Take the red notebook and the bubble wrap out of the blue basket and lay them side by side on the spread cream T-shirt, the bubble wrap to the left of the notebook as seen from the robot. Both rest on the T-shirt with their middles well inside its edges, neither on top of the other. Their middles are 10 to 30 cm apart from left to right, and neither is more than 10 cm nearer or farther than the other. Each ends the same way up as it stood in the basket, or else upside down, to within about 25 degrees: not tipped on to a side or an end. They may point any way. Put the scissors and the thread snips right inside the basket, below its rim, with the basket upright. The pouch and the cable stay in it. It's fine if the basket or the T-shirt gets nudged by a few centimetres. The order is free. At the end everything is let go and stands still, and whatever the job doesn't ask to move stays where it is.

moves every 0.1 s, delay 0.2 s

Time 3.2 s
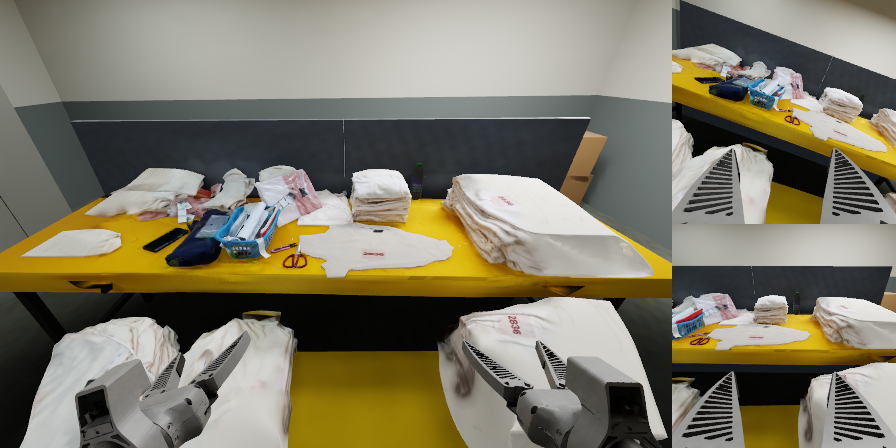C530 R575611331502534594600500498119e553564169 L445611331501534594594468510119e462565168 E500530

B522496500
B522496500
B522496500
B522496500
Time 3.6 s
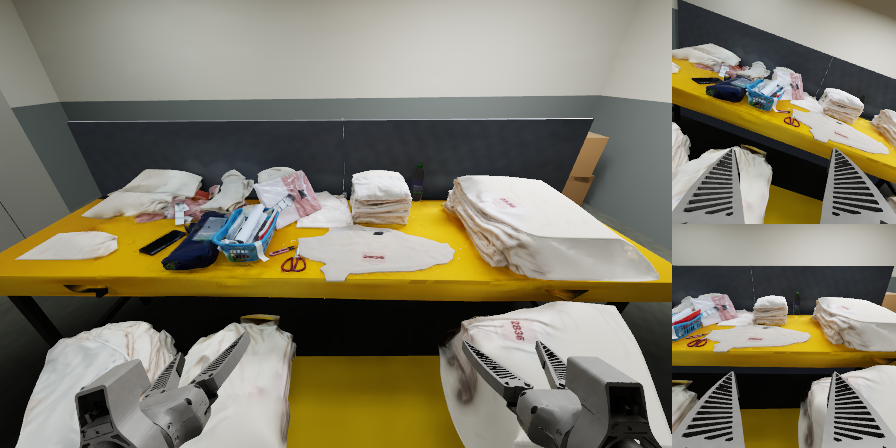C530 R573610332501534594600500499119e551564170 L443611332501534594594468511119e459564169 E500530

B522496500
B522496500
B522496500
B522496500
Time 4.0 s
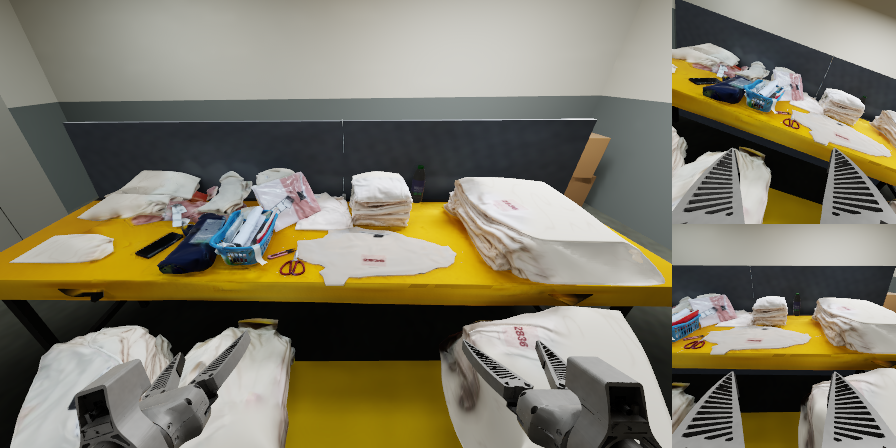C530 R572609331502534594600500498119e549562169 L442610331501534594594468510119e458563168 E500530

B522496500
B522496500
B522497500
B522497500
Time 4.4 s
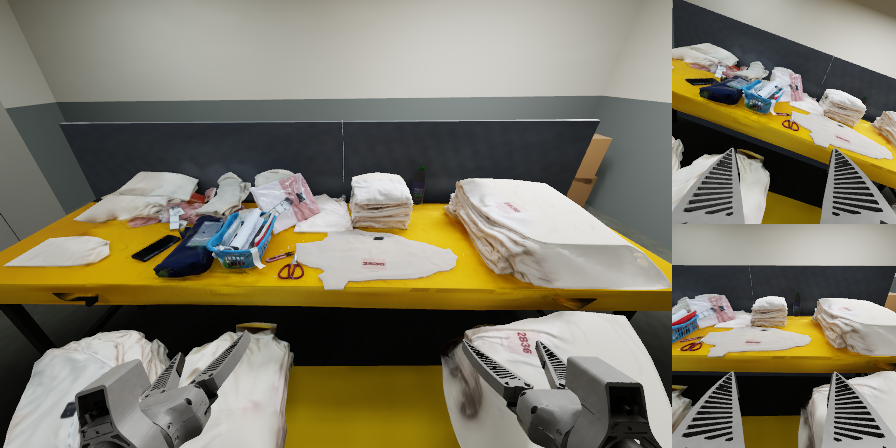C530 R574613333503534594600500497119e550566171 L444613335502534594594468509119e458567171 E500530

B522497500
B522496500
B522496500
B522496500
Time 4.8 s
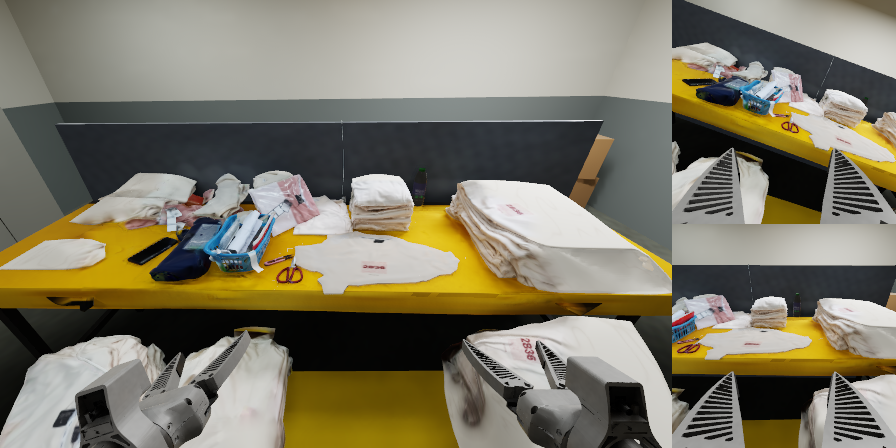C530 R571609333501534594600500499119e549563171 L441610333501534594594468511119e458563170 E500530

B522496500
B522496500
B522496500
B522496500
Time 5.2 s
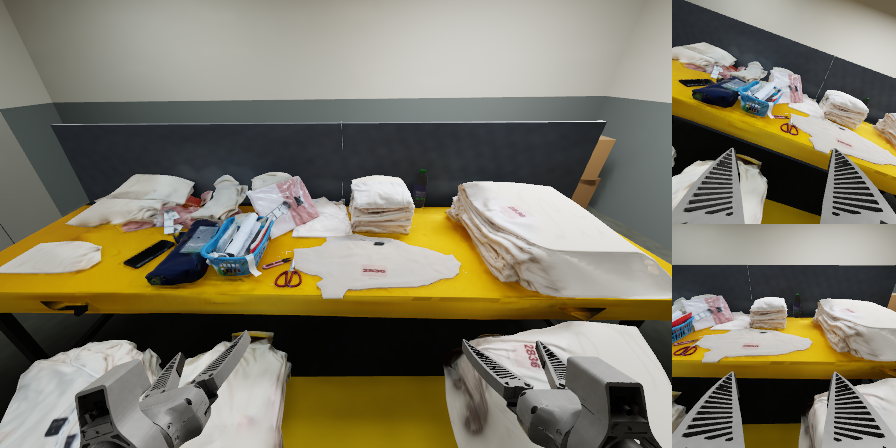C530 R573611329502534594600500497119e549564168 L443612331502534594594468510119e458565168 E500530

B522496500
B522496500
B522496500
B522496500
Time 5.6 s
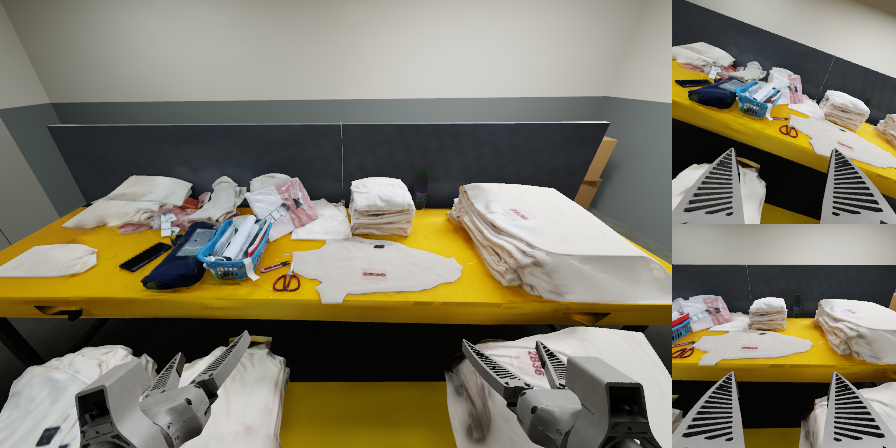C530 R576609331501534594600500500119e555563168 L446610329500534594594468511119e464563166 E500530

B522496500
B522497500
B522497500
B521497500
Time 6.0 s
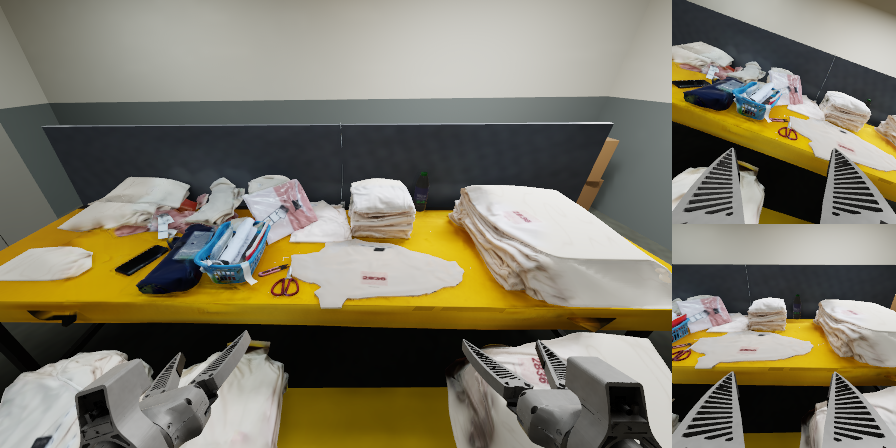C530 R572609330501534594600500499119e550563168 L442610330500534594594468511119e459563167 E500530

B521496500
B521496500
B522496500
B522496500
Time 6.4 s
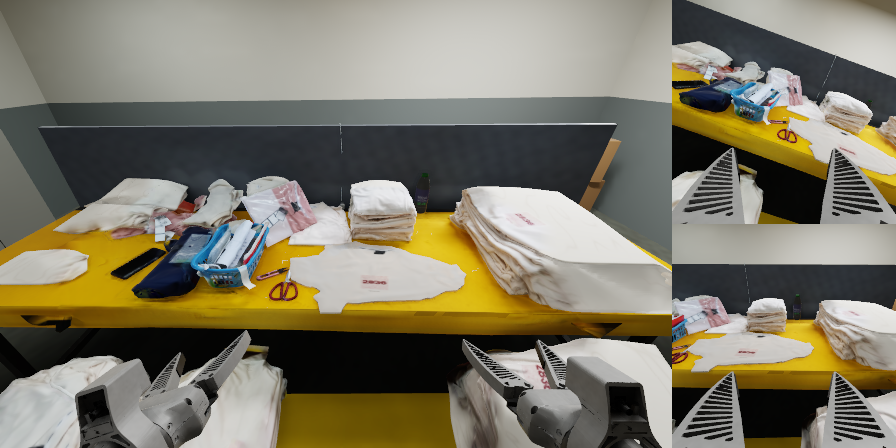C530 R573611331502534594600500498119e550564169 L443612332501534594594468510119e459565169 E500530

B522496500
B522496500
B522496500
B522496500
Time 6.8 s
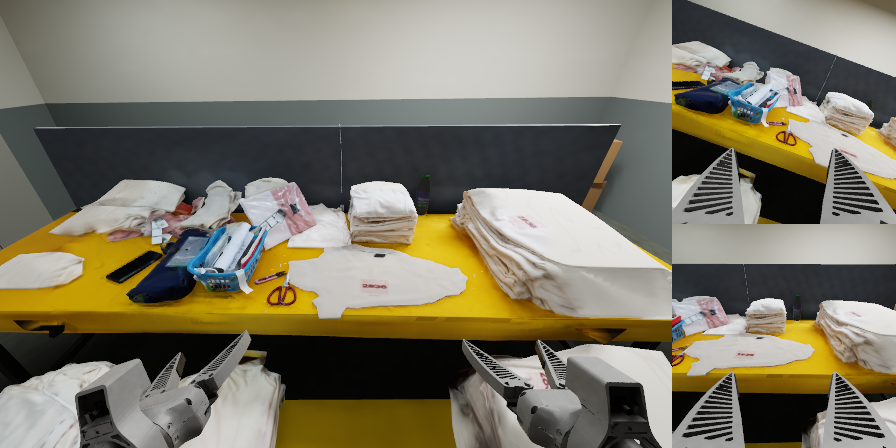C530 R574610332501534594600500499119e553564170 L444611331500534594594468511119e462564168 E500530

B522496500
B522496500
B522496500
B522497500
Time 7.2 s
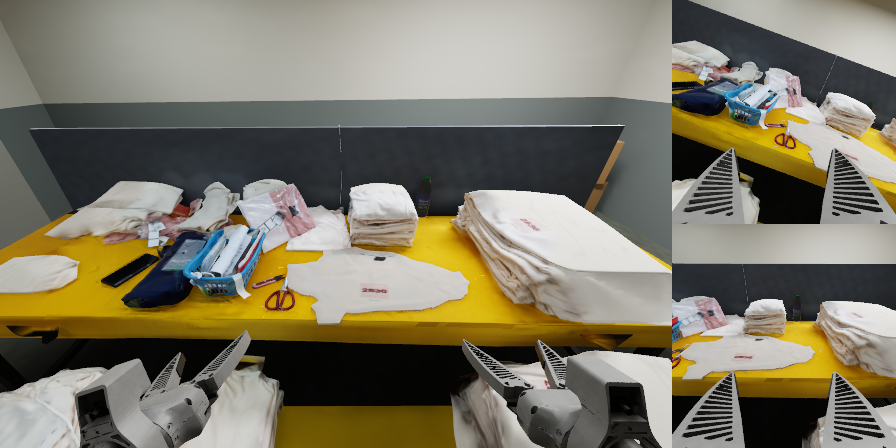C529 R576610331501534594600500499119e554563169 L446611330501534594594468511119e463564167 E500530

B522497500
B522497500
B522496500
B522496500
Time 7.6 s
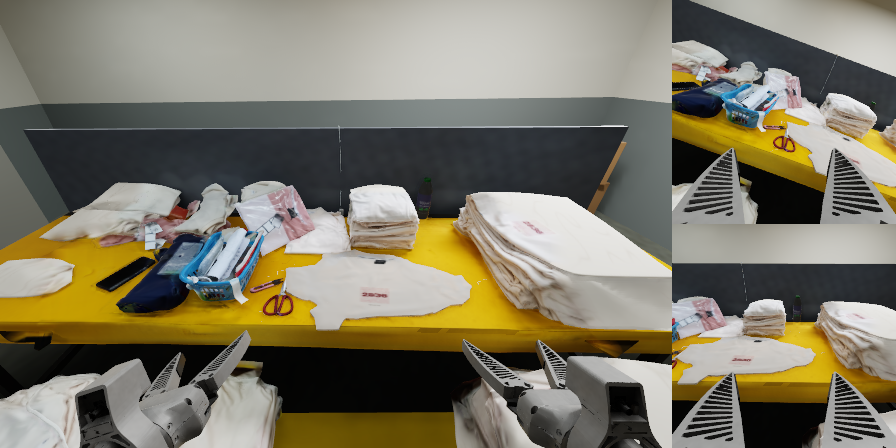C530 R571609331502534594600500498119e548562169 L441610331501534594594468510119e457563168 E500530

B522496500
B522496500
B522496500
B522496500
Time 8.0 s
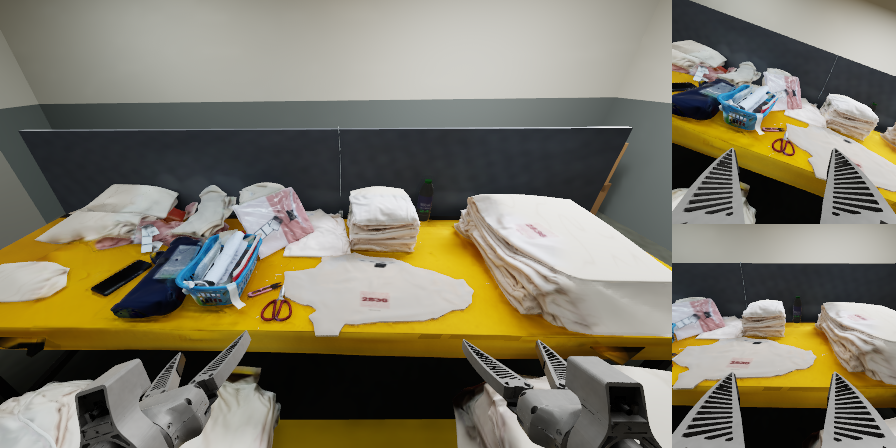C530 R572609329502534594600500498119e549563167 L442610330502534594594468510119e457563167 E500530

B522496500
B522496500
B522496500
B522496500
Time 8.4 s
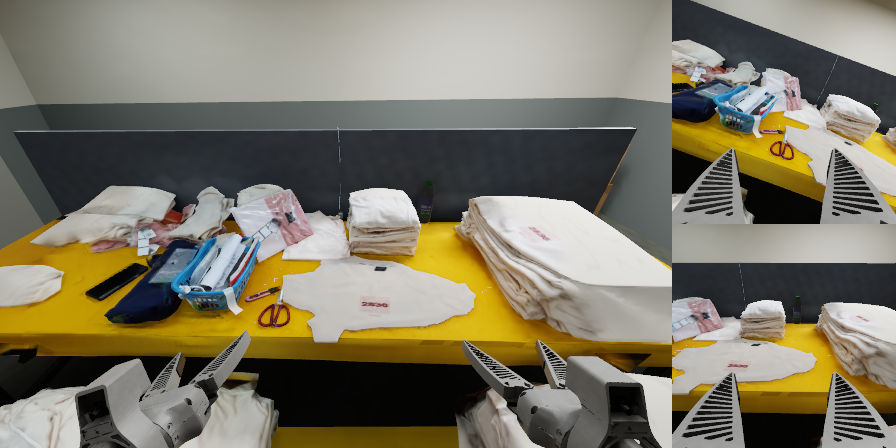C530 R571613330501534594600500499119e550566168 L441614330501534594594468511119e458567167 E500530

B522496500
B522496500
B522496500
B522497500
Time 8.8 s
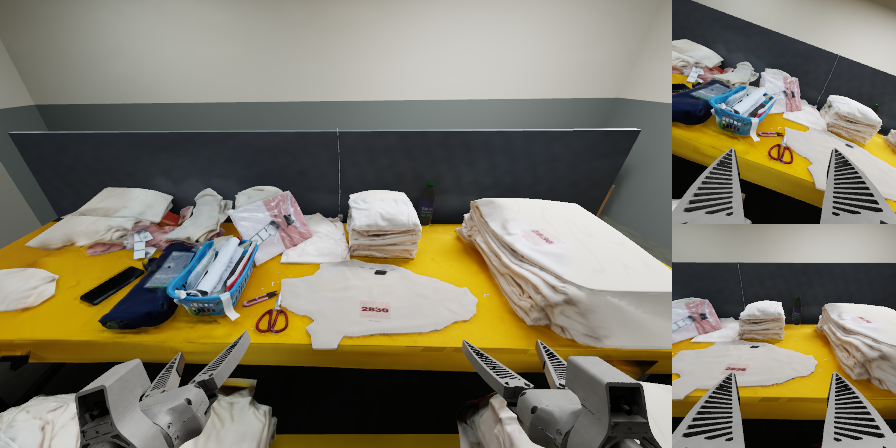C529 R573606326502534594600500497119e550559164 L443607328502534594594468510119e458560164 E500530

B522497500
B522497500
B522496500
B522496500
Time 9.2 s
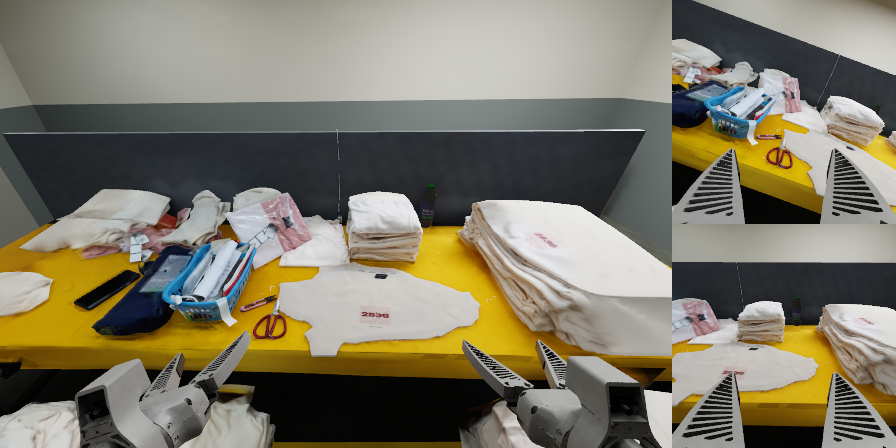C530 R571608330502534594600500498119e548561168 L441608331502534594594468510119e456561168 E500530

B522496500
B522496500
B522496500
B522496500
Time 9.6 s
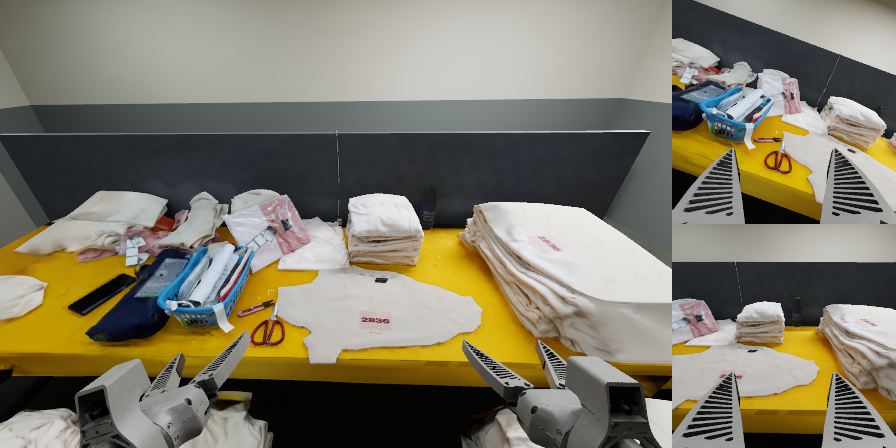C530 R575610332502534594600500498119e552563170 L445611332501534594594468510119e461564169 E500530

B522496500
B522496500
B522496500
B522496500
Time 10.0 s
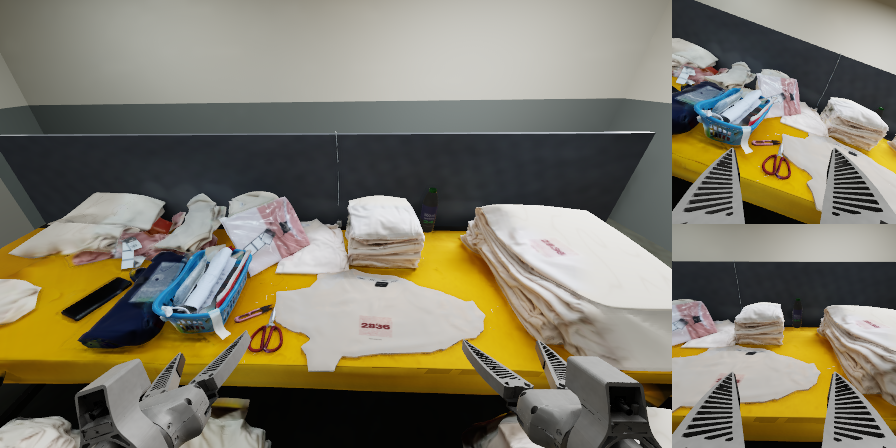C530 R573610331501534594600500499119e552563169 L443610330500534594594468511119e460564167 E500530

B522496500
B522496500
B522496500
B522497500
